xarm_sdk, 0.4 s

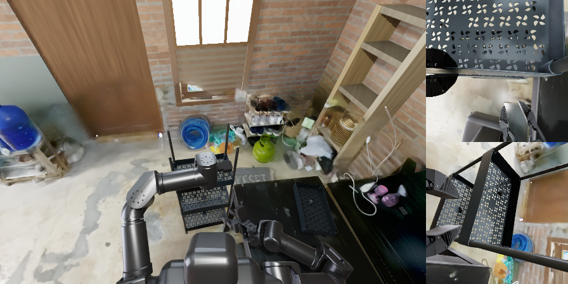R 388 -108 840, 69 44 -58, 50 -86 -5, 43. L 459 14 1021, 7 1 -100, -98 -17 -7, 4. Camera -91 13 1943, 69 -4 -73, -3 -100 2
right.set_servo_cartesian([388.4, -108.1, 840.2, -174.7, -54.7, 25.7])
right.set_gripper_position(387)
left.set_servo_cartesian([458.9, 14.0, 1021.1, -175.9, 0.0, -80.4])
left.set_gripper_position(32)

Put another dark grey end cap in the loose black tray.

right.set_servo_cartesian([377.5, -98.6, 841.5, -173.9, -54.9, 26.7])
right.set_gripper_position(394)
left.set_gripper_position(0)
